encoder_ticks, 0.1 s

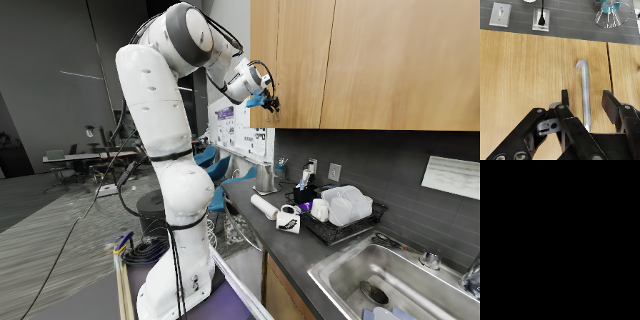R joints -10 -10 23 -108 -28 145 41, 668 125 617, 77 -15 -62, 19 98 0, 45. Camera -130 -362 528, 68 69 -25, 71 -70 -2
1937,1934,2306,820,1732,3692,2513,45

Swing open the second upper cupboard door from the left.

1932,1951,2311,829,1714,3699,2532,46
